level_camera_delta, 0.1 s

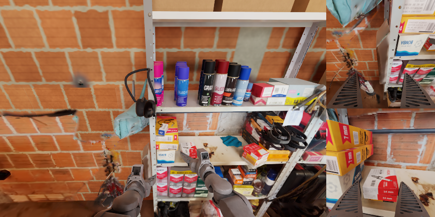R 170 613 611, -15 32 93, 99 0 16, 109. L -103 626 452, 0 62 78, 100 1 -1, 119. Base. Camera 685, 0 45 89, 100 0 0

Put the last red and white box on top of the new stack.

R502495483501500500510 L500500500500500500501 B500500500
